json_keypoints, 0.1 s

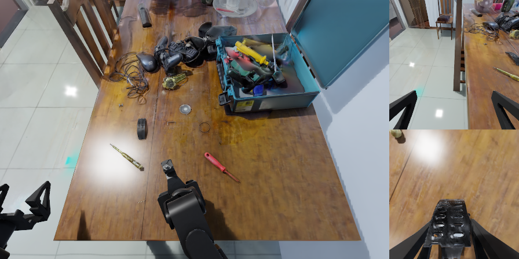R 541 -139 26, 38 14 -91, 37 -93 2, 48. L 557 230 115, 94 1 -35, 2 -100 1, 99. Base. Camera 421 -180 611, 49 -2 -87, -5 -100 0
{"right": {"points": [494.5, -155.3, 136.1, 528.0, -107.4, 25.9, 553.0, -170.8, 27.0]}, "left": {"points": [444.3, 228.7, 157.7, 557.7, 170.4, 116.2, 555.6, 289.8, 114.7]}, "base": [0.0, 0.0, 0.000]}

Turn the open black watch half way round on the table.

{"right": {"points": [490.2, -137.7, 143.8, 538.7, -113.8, 35.9, 544.2, -139.0, 35.9]}, "left": {"points": [444.3, 228.6, 157.9, 557.7, 170.3, 116.5, 555.6, 289.7, 114.9]}, "base": [-0.1, -0.2, 0.000]}
